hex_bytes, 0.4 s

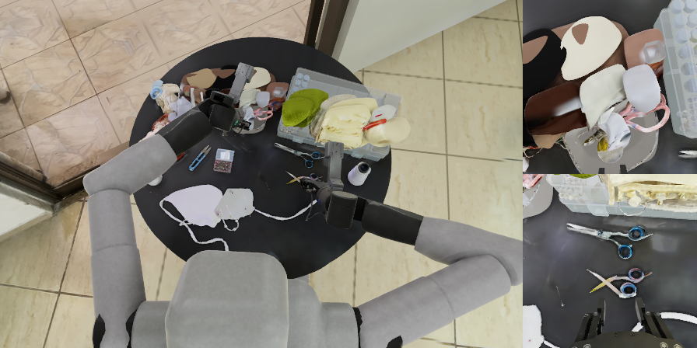R 161 1060 309, -14 86 49, 97 21 -9, 37. L -58 1074 502, 14 95 28, 94 -3 -35, 18. Camera 1147, 1 95 30, 100 -1 0

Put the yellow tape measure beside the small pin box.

8287EF7E58007E781477381A80482B8CA74268ABE8
